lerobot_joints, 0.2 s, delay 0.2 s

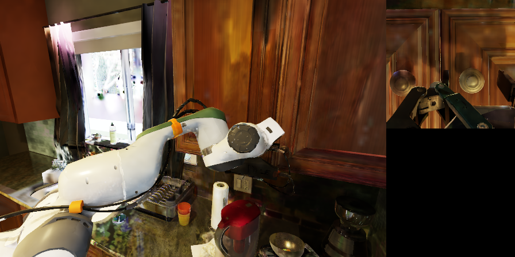R joints 20 16 -9 -71 57 140 -62, 780 262 598, 65 68 -34, -72 69 -1, 60. Camera 337 -331 835, 27 94 -23, 96 -27 0
{"j1.pos": 20.0, "j2.pos": 16.4, "j3.pos": -8.7, "j4.pos": -70.9, "j5.pos": 57.0, "j6.pos": 140.5, "j7.pos": -61.6, "grip.pos": 73}

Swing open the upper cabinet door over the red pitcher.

{"j1.pos": 19.9, "j2.pos": 16.7, "j3.pos": -8.5, "j4.pos": -70.7, "j5.pos": 56.8, "j6.pos": 141.0, "j7.pos": -60.8, "grip.pos": 2}
